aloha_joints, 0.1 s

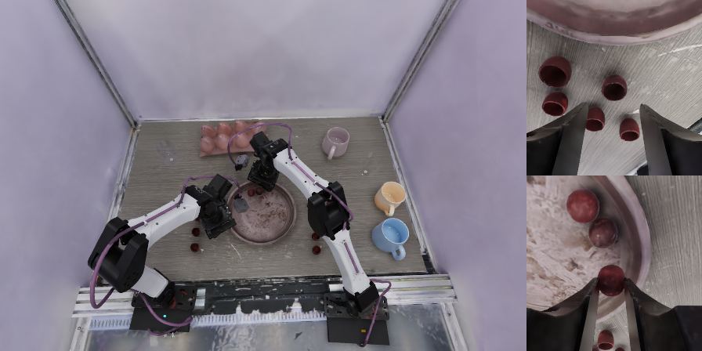R joints 36 140 128 -66 -9 -39, 403 -11 60, 7 25 -97, 97 -25 1, 28. L joints -32 88 54 -46 5 29, 225 174 62, 10 -15 -98, -86 -50 -1, 56. Camera -105 -13 1002, 50 2 -86, 5 -100 0
[-0.553, 1.544, 0.950, -0.806, 0.082, 0.498, 0.63, 0.620, 2.445, 2.230, -1.152, -0.151, -0.685, 0.31]

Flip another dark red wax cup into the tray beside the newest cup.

[-0.549, 1.573, 0.905, -0.739, 0.084, 0.500, 0.63, 0.604, 2.449, 2.178, -1.088, -0.210, -0.700, 0.25]
